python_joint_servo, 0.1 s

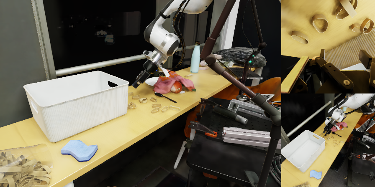R joints -8 43 -2 -101 78 141 -105, 709 -27 85, 44 54 -72, -56 79 25, 73. Camera 231 794 430, 44 -82 -38, -88 -47 0
arm.servo_j([-0.144, 0.756, -0.034, -1.759, 1.370, 2.460, -1.828])
arm.gripper.move(0.073)

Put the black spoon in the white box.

arm.servo_j([-0.022, 0.642, -0.151, -1.948, 1.223, 2.598, -1.450])
